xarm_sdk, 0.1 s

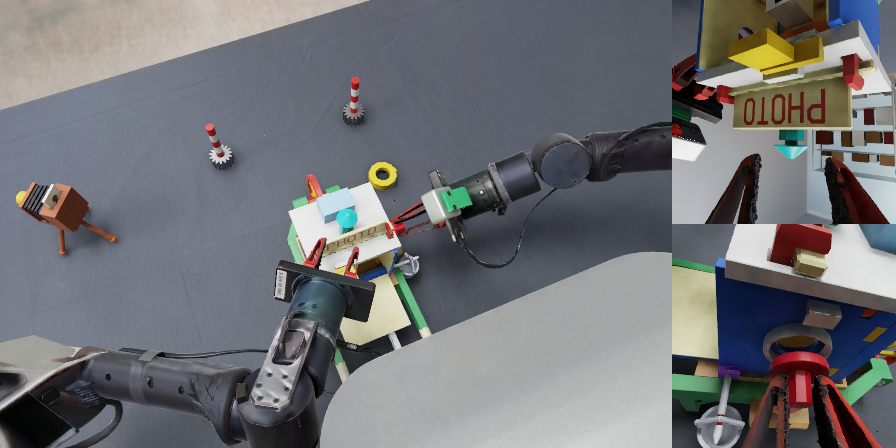R 392 -133 128, 16 86 -49, 97 -3 26, 11. L 359 -7 239, 68 -53 -51, 62 79 1, 34. Camera 169 79 783, 37 -16 -91, -40 -92 0
right.set_servo_cartesian([392.0, -133.4, 127.6, 152.1, -56.7, 111.8])
right.set_gripper_position(100)
left.set_servo_cartesian([358.8, -7.2, 239.3, 178.4, 59.6, 140.5])
left.set_gripper_position(303)

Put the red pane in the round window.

right.set_servo_cartesian([391.9, -129.3, 129.1, 151.0, -56.3, 112.9])
right.set_gripper_position(0)
left.set_servo_cartesian([358.7, -7.2, 239.2, 178.4, 59.5, 140.5])
left.set_gripper_position(302)
